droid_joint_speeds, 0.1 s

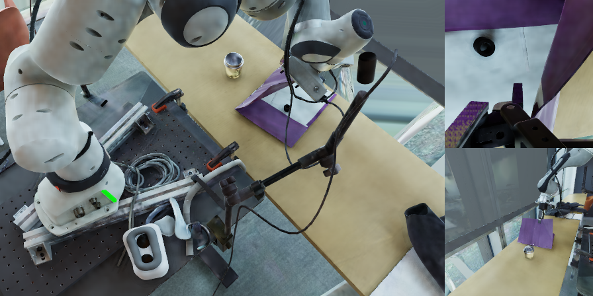R joints -19 43 8 -98 27 131 -47, 643 -41 162, 0 46 -89, -25 86 45, 60. Camera 15 -503 990, 32 41 -86, 79 -62 0

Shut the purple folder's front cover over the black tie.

[-0.13, 0.29, 0.02, 0.33, -0.02, -0.24, -0.10, 0.32]
